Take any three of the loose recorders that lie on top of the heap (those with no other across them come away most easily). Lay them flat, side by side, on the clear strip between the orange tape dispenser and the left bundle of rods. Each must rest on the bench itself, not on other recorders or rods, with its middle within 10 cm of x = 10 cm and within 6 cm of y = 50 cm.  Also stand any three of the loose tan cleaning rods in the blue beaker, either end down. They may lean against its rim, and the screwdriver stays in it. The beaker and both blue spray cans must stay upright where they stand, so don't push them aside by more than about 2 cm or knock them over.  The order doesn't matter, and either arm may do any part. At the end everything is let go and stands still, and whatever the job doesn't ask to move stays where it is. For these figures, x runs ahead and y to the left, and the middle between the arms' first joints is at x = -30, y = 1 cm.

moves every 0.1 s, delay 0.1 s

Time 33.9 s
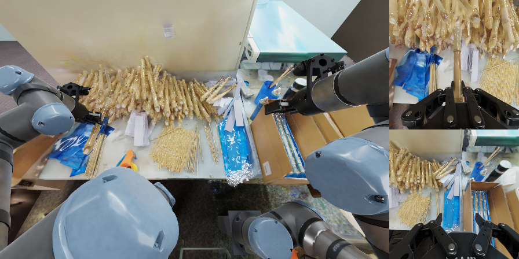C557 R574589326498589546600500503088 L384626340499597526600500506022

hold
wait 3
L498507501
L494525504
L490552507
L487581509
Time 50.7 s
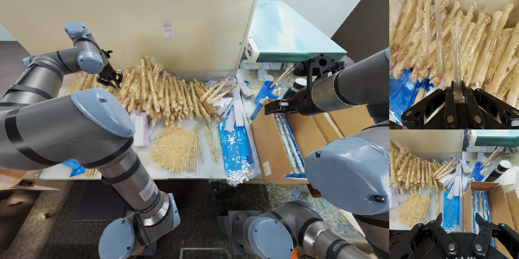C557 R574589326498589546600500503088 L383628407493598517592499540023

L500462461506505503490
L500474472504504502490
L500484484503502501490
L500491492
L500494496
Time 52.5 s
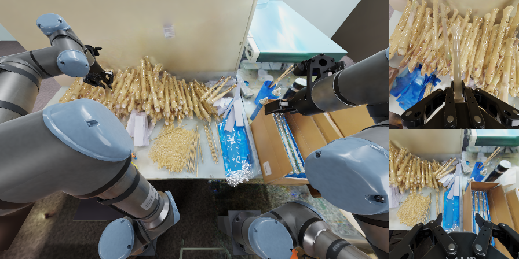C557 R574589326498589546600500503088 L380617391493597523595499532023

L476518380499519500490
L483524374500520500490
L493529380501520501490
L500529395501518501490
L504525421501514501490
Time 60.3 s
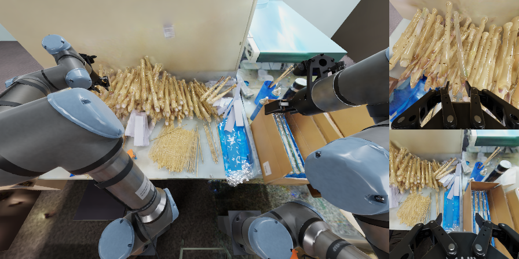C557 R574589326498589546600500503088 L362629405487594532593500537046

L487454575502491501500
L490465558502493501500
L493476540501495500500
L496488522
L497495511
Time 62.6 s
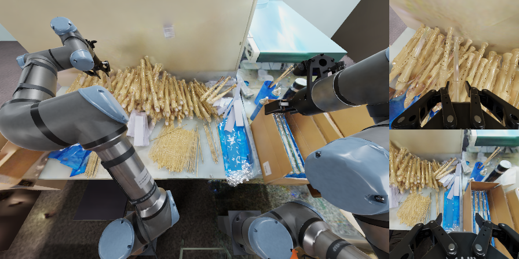C557 R574589326498589546600500503088 L356626430484593532589500546046

L494519512
L494520512
L495515510
L495515509
L495516509
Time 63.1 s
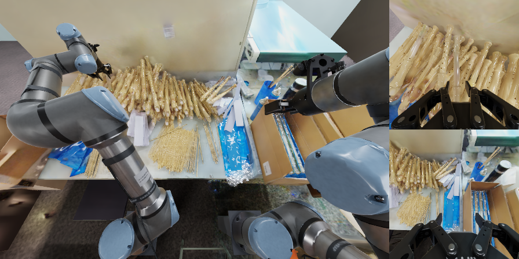C557 R574589326498589546600500503088 L355631433484593532589500546046

L495518510
L495520510
L495521511
L495521511
L496516508
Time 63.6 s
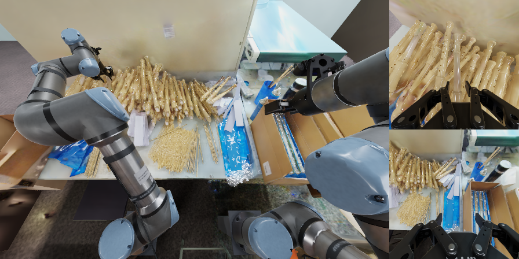C557 R574589326498589546600500503088 L353637436484593532589500546046

L497513507
L498510505
L498507504
L499505503
L499504503
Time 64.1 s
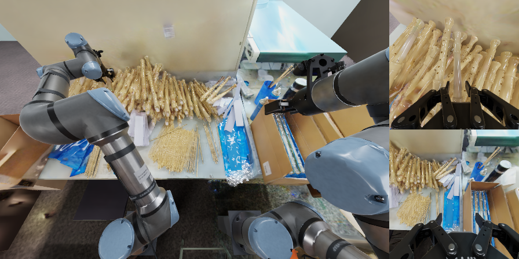C557 R574589326498589546600500503088 L352641438484593532589500546046

L499502502
L499501502500500500460
L500500501500500500460
L500500501500500500460
hold
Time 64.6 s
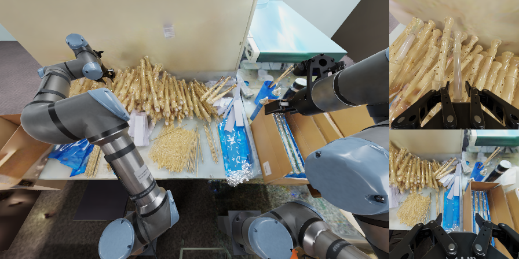C557 R574589326498589546600500503088 L352642438484593532589500546042

L500500500500500500461
L500500500500500500476
L500500500500500500478
L500500500500500500478
L500500500500500500478
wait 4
L500484496
L500468491
L500457479500503500490
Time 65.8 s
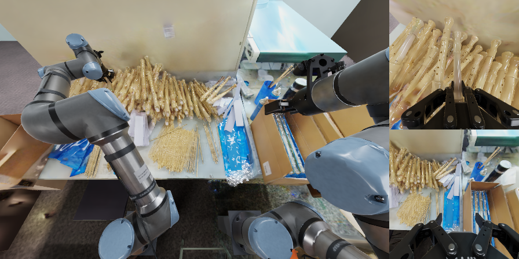C557 R574589326498589546600500503088 L352642438484593532589500546022

L500447469501504501490
L500447459501506501490
L500451451500507500490
L500463460500506500490
L500474471500504500490
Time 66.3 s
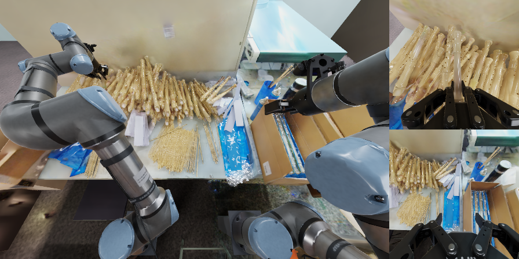C557 R574589326498589546600500503088 L352629429485593533591500542022

L500484483
L500491491
L500494495
L500496497
L500497499
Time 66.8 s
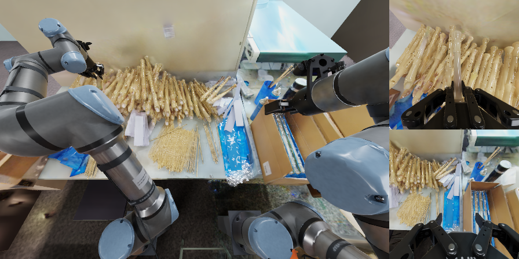C557 R574589326498589546600500503088 L352624424486593533592500539022

L500498500
hold
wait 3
L498499496
L495498484500502500490
L491497464499504500490
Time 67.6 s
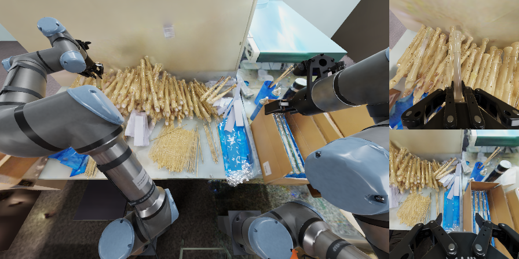C557 R574589326498589546600500503088 L352623423486593533592500539022

L488495441498507500490
L487495417498510500490
L490497396498512499490
L496502380498514499490
L505508369499515499490
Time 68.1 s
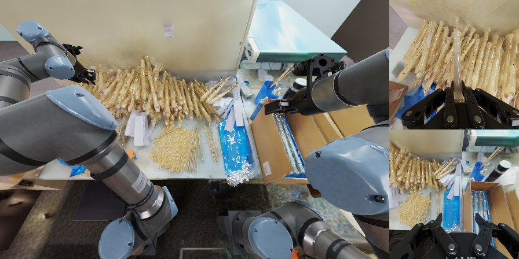C557 R574589326498589546600500503088 L349622404489594533595500532022

L508508397500512499490
L516514395500512500490
L525519396501512500490
L532525393501513500490
L539529395502513500490
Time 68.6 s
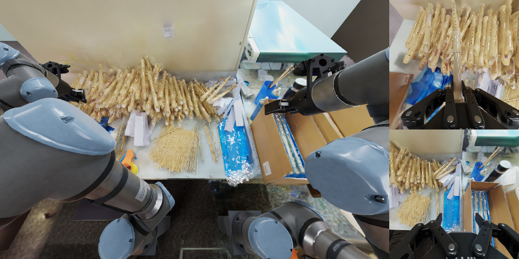C557 R574589326498589546600500503088 L351624371494594533598500519022

L541531406502512500490
L538530422502510500490
L530524443502508500490
L521517464501505500490
L512511479501503500490
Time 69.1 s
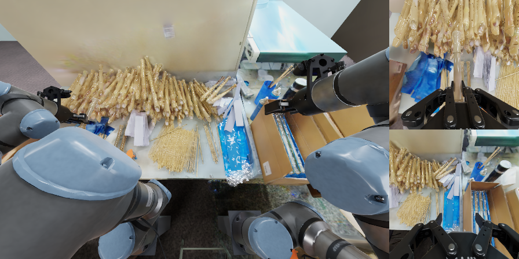C557 R574589326498589546600500503088 L362632344498593536600499507022

L507506489
L503504495
L502502497
L501502499
hold
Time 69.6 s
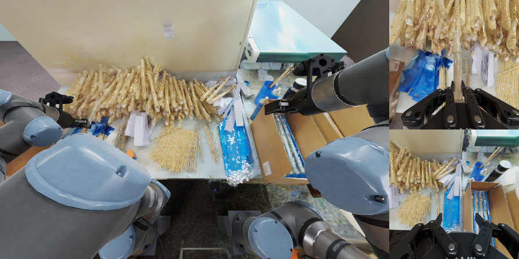C557 R574589326498589546600500503088 L364634340499593536600499505022

hold
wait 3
L498507501
L494526502
L490553503
L489582503
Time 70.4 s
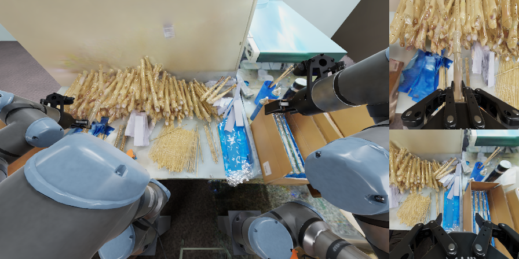C557 R574589326498589546600500503088 L364636340498593536600500505022

L491604500
L497616496
L505615491
L511603488
L512580488
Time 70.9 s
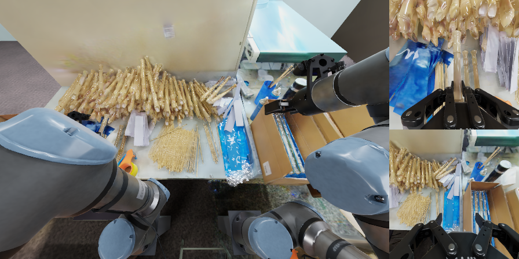C557 R574589326498589546600500503088 L362666340498593536600500505022

L510553491
L507531494
L504516496
L502508498
L501504499
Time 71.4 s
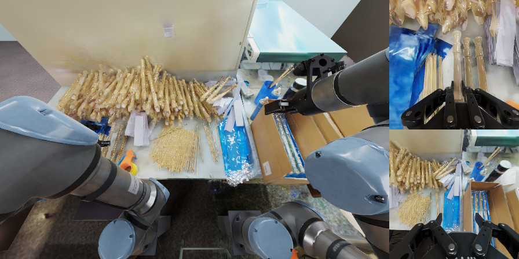C557 R574589326498589546600500503088 L364682338498593536600500505022

hold
hold
L499497501
L499497501
L499497501
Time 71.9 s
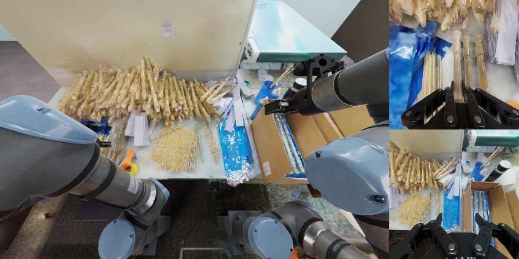C557 R574589326498589546600500503088 L365683338499593536600499505022

L499497501
L499498501
L500499500
hold
hold
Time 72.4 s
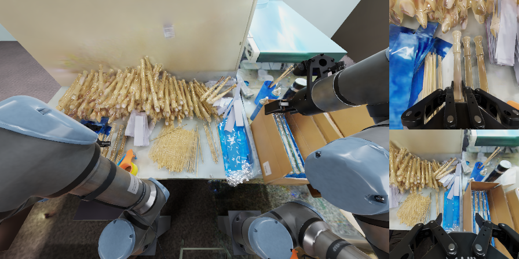C557 R574589326498589546600500503088 L364682338499593536600499505022

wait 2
L500506500
L500511500
L500513500
L500515500
L500513500
L500511500
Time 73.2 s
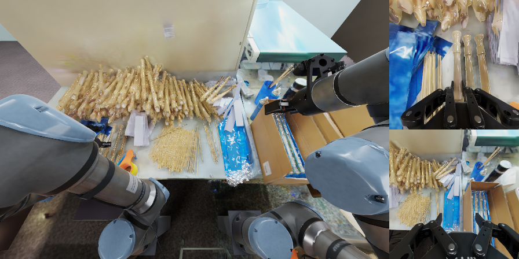C557 R574589326498589546600500503088 L364684338498593536600500505022

L500509500
L500507500
L500505500500500500514
L500503499500500500508
L500502499500500500508
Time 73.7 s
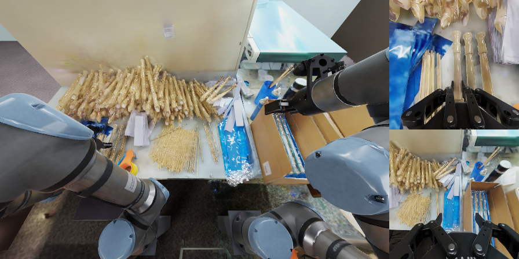C557 R574589326498589546600500503088 L364687338498593536600500505022

L500502499500500500508
L500502500500500500508
hold
hold
hold
